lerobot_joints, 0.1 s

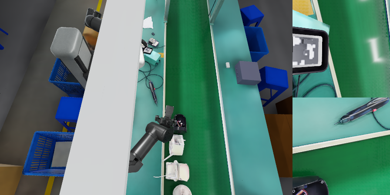R joints 105 -99 -92 -134 -46 41 36, 337 -184 229, 9 51 -86, 98 -18 0, 92. L joints 83 30 41 -109 39 -15 -36, 143 485 162, 74 -28 -60, -35 -94 1, 65. Camera 214 -514 1368, -3 39 -92, 100 7 0
{"right_j1.pos": 104.6, "right_j2.pos": -99.2, "right_j3.pos": -92.4, "right_j4.pos": -134.0, "right_j5.pos": -46.3, "right_j6.pos": 41.4, "right_j7.pos": 35.6, "right_grip.pos": 100, "left_j1.pos": 82.6, "left_j2.pos": 30.1, "left_j3.pos": 41.1, "left_j4.pos": -108.5, "left_j5.pos": 39.0, "left_j6.pos": -14.8, "left_j7.pos": -36.3, "left_grip.pos": 71}

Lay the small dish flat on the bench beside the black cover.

{"right_j1.pos": 104.6, "right_j2.pos": -99.2, "right_j3.pos": -92.4, "right_j4.pos": -134.0, "right_j5.pos": -46.3, "right_j6.pos": 41.4, "right_j7.pos": 35.6, "right_grip.pos": 100, "left_j1.pos": 82.2, "left_j2.pos": 26.4, "left_j3.pos": 42.2, "left_j4.pos": -106.4, "left_j5.pos": 40.3, "left_j6.pos": -13.8, "left_j7.pos": -36.2, "left_grip.pos": 26}
